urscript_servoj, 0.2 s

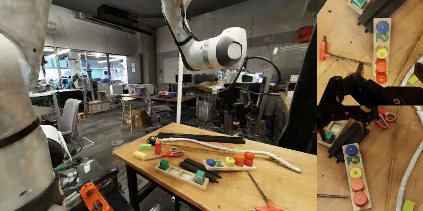R joints -8 20 0 -117 0 137 29, 593 -81 197, 0 0 -100, 59 80 0, 81. Camera 62 -303 398, 63 75 -21, 76 -65 -3
servoj([-0.1361, 0.3443, 0.0022, -2.0381, -0.0064, 2.3931, 0.5027])
rq_move(0)

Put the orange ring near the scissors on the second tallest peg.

halt
